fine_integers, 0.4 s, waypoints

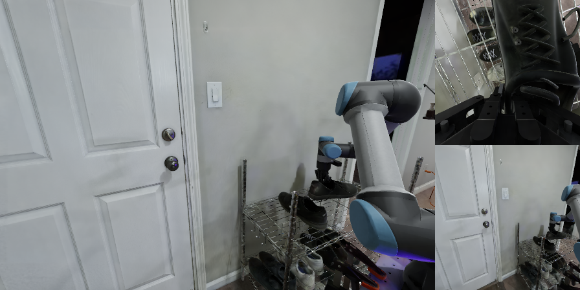R 511 -459 -21, -4 3 -100, -85 53 5, 8. Camera 45 625 524, 80 -54 -26, -57 -82 -3
51121,-45872,-2128,15201,-27284,-676,771

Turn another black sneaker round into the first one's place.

53993,-45845,-3708,2921,-31296,-862,21
